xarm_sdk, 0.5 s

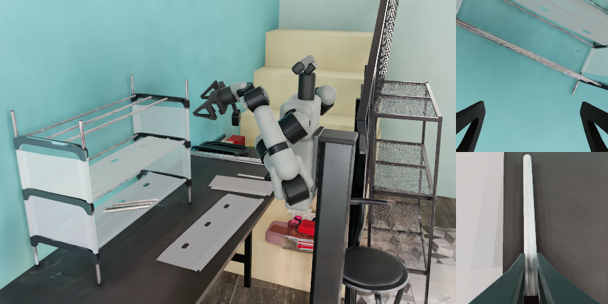R 270 -463 12, 82 2 -57, 2 -100 0, 10. L 276 269 564, 93 -2 -37, -14 91 -39, 89. Camera -382 1612 943, 36 -87 -34, -92 -38 0
right.set_servo_cartesian([269.6, -463.2, 12.4, 179.6, -55.2, 1.6])
right.set_gripper_position(96)
left.set_servo_cartesian([275.9, 269.4, 563.6, -133.8, 57.6, -130.1])
left.set_gripper_position(845)

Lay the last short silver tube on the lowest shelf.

right.set_servo_cartesian([271.8, -452.2, 41.5, 179.7, -55.5, 3.1])
right.set_gripper_position(0)
left.set_gripper_position(844)
